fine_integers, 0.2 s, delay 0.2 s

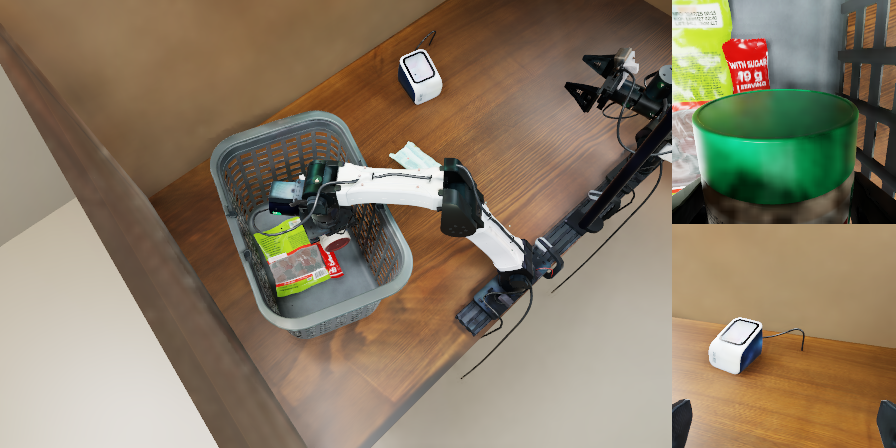R 241 -209 202, 97 23 -1, 23 -97 4, 101. L 341 508 135, 12 -18 -98, -33 -93 14, 65. Camera -71 844 1190, 35 -30 -89, -65 -76 0
24140,-20871,20172,-21191,-2902,-21111,10080,34138,50776,13493,29294,-4882,2182,6524

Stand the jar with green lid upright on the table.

24140,-20869,20199,-21179,-2891,-21115,10080,34291,51110,14577,29349,-5061,2535,5922
